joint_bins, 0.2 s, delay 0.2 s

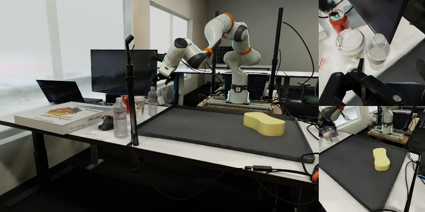R joints -3 43 -27 -79 -27 106 -65, 557 -418 215, -44 -57 -69, -79 62 0, 88. Camera 1816 165 409, -88 -41 -23, -42 91 0

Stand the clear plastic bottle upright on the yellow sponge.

129 128 127 128 129 128 128 255
